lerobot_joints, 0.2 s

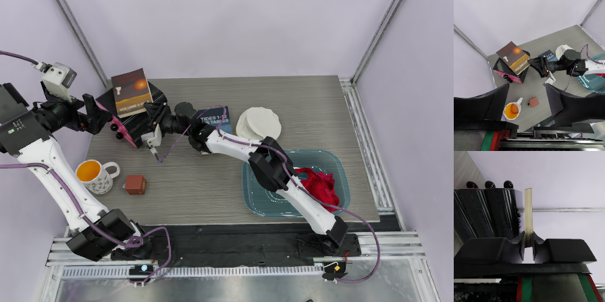R joints 53 147 123 23 -18 -90, 428 296 218, 32 95 -2, 2 1 100, 16. L joints 40 73 98 -67 58 37, 284 367 395, 84 -40 -36, -43 -90 1, 85. Camera -182 17 951, 51 0 -86, -1 -100 -1
{"right_j1.pos": 53.3, "right_j2.pos": 147.3, "right_j3.pos": 123.3, "right_j4.pos": 23.0, "right_j5.pos": -17.8, "right_j6.pos": -89.8, "right_grip.pos": 17, "left_j1.pos": 40.1, "left_j2.pos": 73.2, "left_j3.pos": 98.5, "left_j4.pos": -67.1, "left_j5.pos": 58.0, "left_j6.pos": 36.8, "left_grip.pos": 96}

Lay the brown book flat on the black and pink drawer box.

{"right_j1.pos": 53.5, "right_j2.pos": 146.9, "right_j3.pos": 123.1, "right_j4.pos": 22.8, "right_j5.pos": -17.7, "right_j6.pos": -90.0, "right_grip.pos": 0, "left_j1.pos": 40.1, "left_j2.pos": 73.2, "left_j3.pos": 98.5, "left_j4.pos": -67.1, "left_j5.pos": 58.0, "left_j6.pos": 36.8, "left_grip.pos": 97}
